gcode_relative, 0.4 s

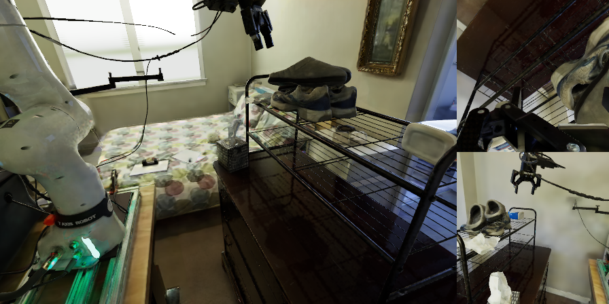R 551 130 534, 24 -21 -95, 66 75 0, 88. Camera 276 -539 561, 19 88 -45, 97 -24 -6

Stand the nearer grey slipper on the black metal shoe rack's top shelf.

G91 G1 X27.4 Y26.7 Z2.5 A-0.5 B-1.7 C-4.9 S88.0
